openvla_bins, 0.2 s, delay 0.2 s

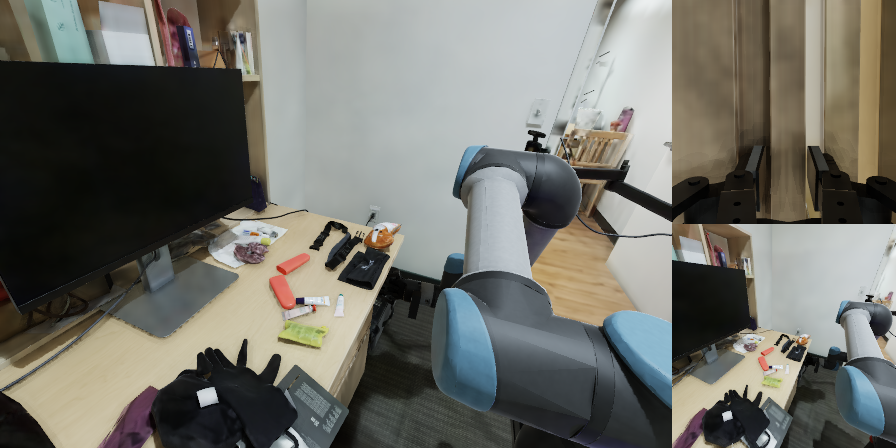R 125 198 1049, -96 -18 23, 6 -89 -45, 26. Camera 533, 6 -89 -46

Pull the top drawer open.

128 128 128 128 128 128 1
